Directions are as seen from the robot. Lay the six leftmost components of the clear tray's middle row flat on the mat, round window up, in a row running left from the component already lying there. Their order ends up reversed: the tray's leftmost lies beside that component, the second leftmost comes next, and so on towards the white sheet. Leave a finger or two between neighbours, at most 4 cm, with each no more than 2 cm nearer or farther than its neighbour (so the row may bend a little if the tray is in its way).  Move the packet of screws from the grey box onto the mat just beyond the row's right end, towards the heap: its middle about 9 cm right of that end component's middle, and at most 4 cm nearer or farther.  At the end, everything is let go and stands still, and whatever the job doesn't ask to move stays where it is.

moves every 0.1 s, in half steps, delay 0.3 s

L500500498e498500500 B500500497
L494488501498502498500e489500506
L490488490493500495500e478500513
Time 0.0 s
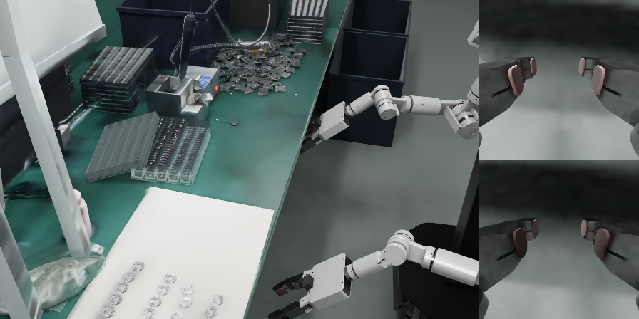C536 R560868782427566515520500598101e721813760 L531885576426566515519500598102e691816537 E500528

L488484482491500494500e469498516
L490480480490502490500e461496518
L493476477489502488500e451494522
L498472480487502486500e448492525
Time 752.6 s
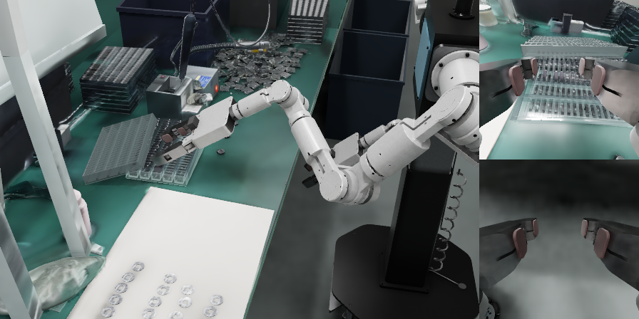C536 R576900771427567515519499598101e710772723 L439775640418555514514496599102e566749559 E500528

L498502500
L498502502
L498502502
L496502501
hold
L496500501
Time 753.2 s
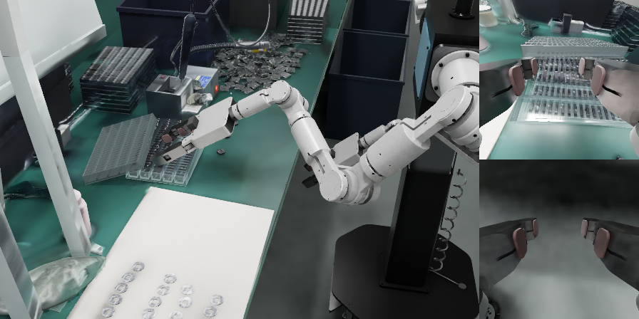C536 R576900771427567515519499598101e710772723 L438775640418555514514496599102e566749559 E500528

L496500501
L496502501
L496502501
L496502501
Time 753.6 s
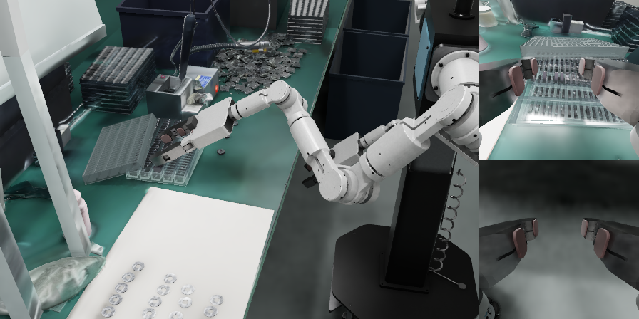C536 R576900771427567515519499598101e710772723 L438775640418555514514497599102e566749560 E500528

L496502501
L498504500
hold
hold
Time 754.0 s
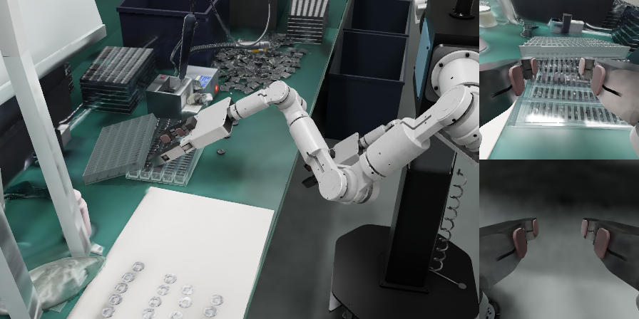C536 R576900771427567515519499598101e710772723 L437776641418555514515497599102e566749560 E500528

L502498500
L504498499
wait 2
L498502500
L496504503
hold
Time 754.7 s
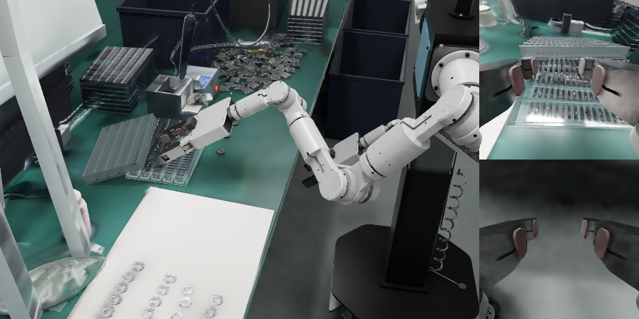C536 R576900771427567515519499598101e710772723 L437776641418555514514497599102e566749560 E500528

hold
hold
L500500498
L502498498
hold
hold
L500502500
L498504500
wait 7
L500498502
hold
L498494500
L494490501
L496480501
L500472500
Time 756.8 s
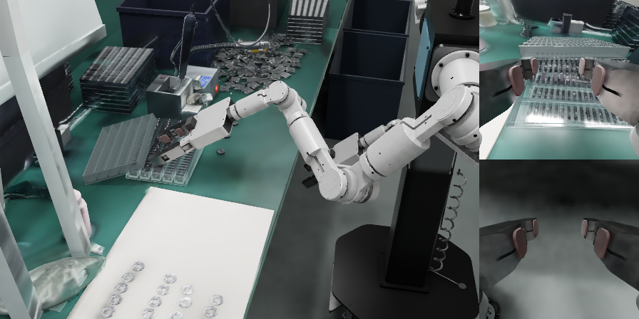C536 R576900771427567515519499598101e710772723 L437776641418555514514496599102e566748560 E500528

L498480502
L494490503
L494496501
L494496501
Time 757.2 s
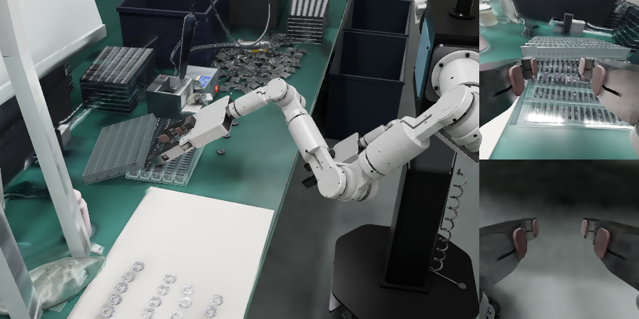C536 R576900771427567515519499598101e710772723 L437774641418556514514496599102e565747561 E500528

L494496501
L494496501
L496496501
hold
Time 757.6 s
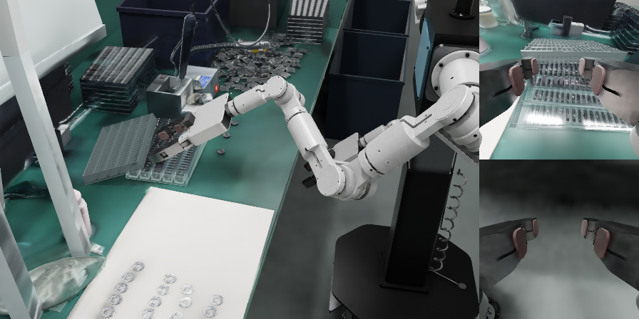C536 R576900771427567515519499598101e710772723 L436773641418556514514496599102e564746561 E500528

hold
hold
hold
L502498500
L506500499
